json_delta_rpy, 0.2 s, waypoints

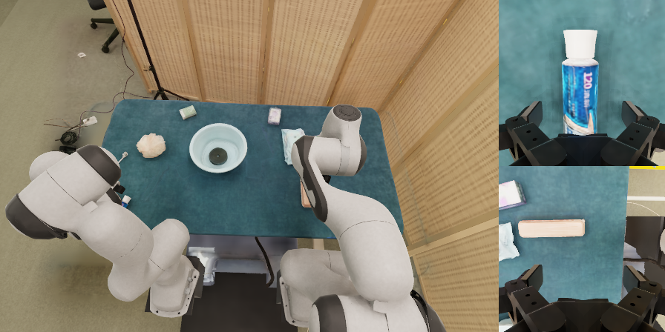R 326 -255 304, -4 -2 -100, -100 -2 4, 85. L 220 533 23, 0 -1 -100, -32 -95 1, 85. Camera -129 -24 1196, 46 1 -89, 6 -100 2

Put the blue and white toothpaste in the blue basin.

{"right": {"position": {"x": 0.0, "y": 0.0, "z": -0.1}}, "left": {"position": {"x": 4.1, "y": 3.2, "z": -4.2}, "rotation": {"roll": 0.9, "pitch": 0.1, "yaw": -0.3}, "grip": 0.48}}
